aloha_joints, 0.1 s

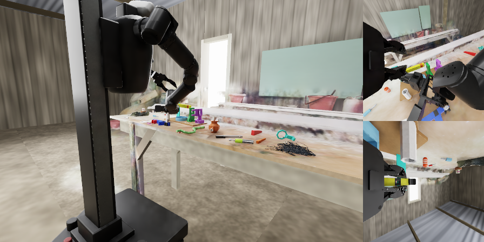R joints -61 -8 113 -74 2 37 -44, 555 151 117, 81 59 4, -4 -2 100, 24. L joints 41 153 24 -142 48 36 33, 462 78 238, 70 -43 -57, -41 40 -82, 38. Camera -577 -840 258, 76 62 -18, 63 -77 0
[0.709, 2.674, 0.419, -2.485, 0.842, 0.621, 0.583, 0.41, -1.060, -0.138, 1.978, -1.293, 0.030, 0.651, -0.772, 0.26]

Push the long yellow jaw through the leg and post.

[0.709, 2.674, 0.419, -2.485, 0.842, 0.621, 0.583, 0.41, -1.011, -0.099, 1.986, -1.206, -0.001, 0.640, -0.775, 0.11]
